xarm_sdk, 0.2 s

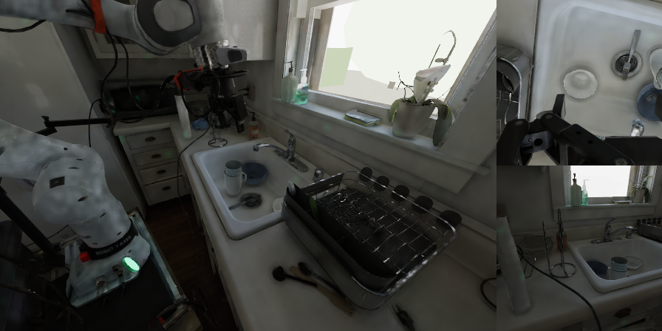R 383 -125 305, 16 -10 -98, 8 99 -9, 88. Camera 64 -526 501, 58 61 -54, 72 -69 0
arm.set_servo_cartesian([382.9, -125.4, 305.1, -174.7, 9.9, 176.5])
arm.set_gripper_position(845)

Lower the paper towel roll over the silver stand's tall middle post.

arm.set_servo_cartesian([381.2, -78.3, 307.7, -177.5, 14.7, 184.7])
